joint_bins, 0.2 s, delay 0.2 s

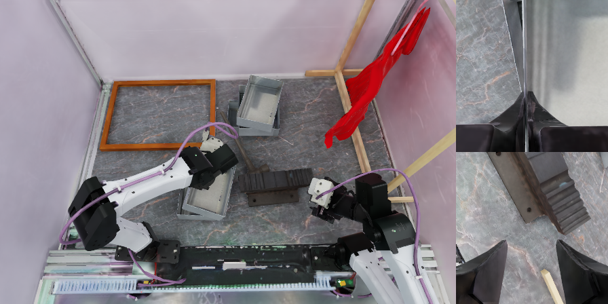R joints 17 25 36 -54 -29 -48, 141 -198 170, 46 66 -60, 89 -34 32, 56. L joints -52 80 60 -61 -33 -34, 203 172 135, 50 24 -83, -16 -92 -36, 3. Camera -165 30 998, 48 4 -88, 5 -100 -2

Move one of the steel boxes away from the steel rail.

128 128 128 128 128 128 161 165 111 105 150 162 154 0
